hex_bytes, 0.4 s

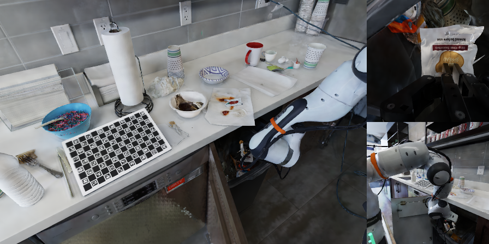R 284 800 692, -30 86 42, -95 -33 -1, 10. Camera 525, -3 65 76, 100 5 0

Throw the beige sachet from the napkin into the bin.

80C7F68507EE7FF83A6FF
